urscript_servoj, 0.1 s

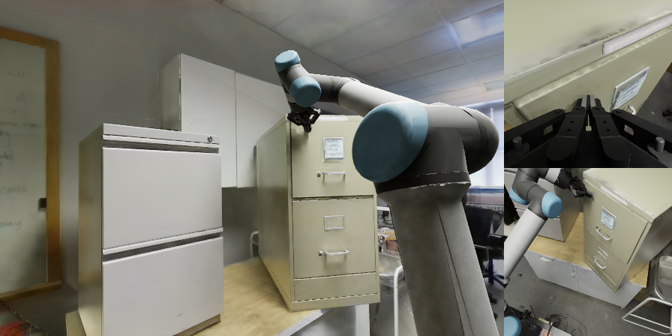R joints -200 -78 46 -104 -125 29, 601 -221 716, 36 -73 -58, -90 -44 0, 1. Camera -27 518 539, 80 -59 3, -59 -80 -2
servoj([-3.4839, -1.3549, 0.8101, -1.8159, -2.1750, 0.5080])
rq_move(251)

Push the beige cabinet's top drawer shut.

servoj([-3.4866, -1.3390, 0.7921, -1.8188, -2.1717, 0.5068])
rq_move(254)
